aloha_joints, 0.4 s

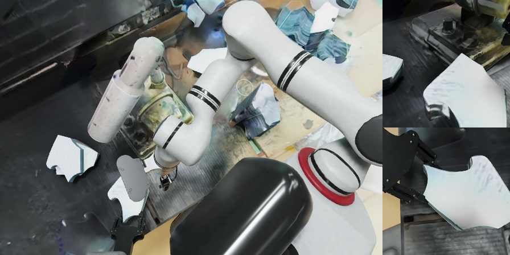R joints 79 98 -144 -98 -110 -70 210, 237 49 126, 5 26 -96, 94 -34 -4, 61. L joints 36 -101 99 114 104 57 -110, 213 188 82, 48 -53 -70, -74 -67 0, 43. Camera 149 5 893, 14 -15 -98, -73 -69 0
[0.630, -1.759, 1.720, 1.984, 1.820, 0.996, -1.912, 0.69, 1.387, 1.717, -2.510, -1.708, -1.927, -1.228, 3.664, 0.98]

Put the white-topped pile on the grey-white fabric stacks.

[0.334, -1.871, 1.627, 2.084, 2.212, 1.087, -2.528, 0.00, 1.167, 1.456, -2.509, -2.145, -2.018, -1.361, 3.795, 1.00]
